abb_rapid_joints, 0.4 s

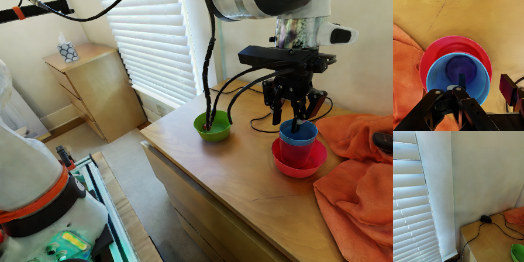R joints -12 15 -5 -125 -7 133 -9, 489 -172 103, -18 -7 -98, 6 99 -8, 49. Camera 135 -394 422, 38 70 -61, 79 -59 -18
MoveAbsJ [-12.1,15.2,-4.8,-125.3,-6.8,132.7,-8.9], vmax, fine, tool0;
g_MoveTo 48.5;

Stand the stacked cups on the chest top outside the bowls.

MoveAbsJ [-11.9,17.0,-4.7,-125.7,-6.6,134.8,-7.7], vmax, fine, tool0;
g_MoveTo 48.7;
